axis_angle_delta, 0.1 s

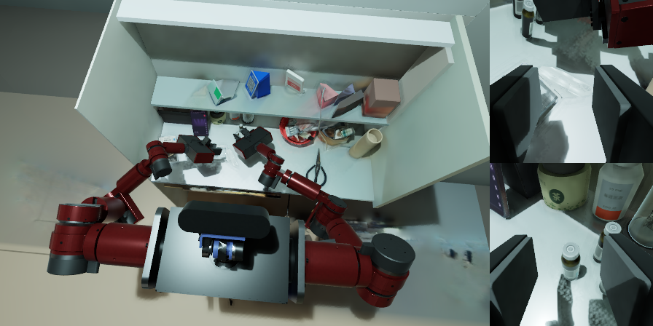R 531 16 86, 61 56 -56, 68 -74 0, 39. L 427 112 130, 33 -69 -65, -65 -66 37, 31. Camera -30 -34 1184, 36 2 -93, 9 -100 2

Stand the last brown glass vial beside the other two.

right position: -0.4 -0.4 1.1; rotation: 0.89 0.09 -0.45 0.1; gripper: 3.9
left position: 0.0 0.0 0.0; rotation: -0.62 -0.73 0.27 0.1; gripper: 3.2
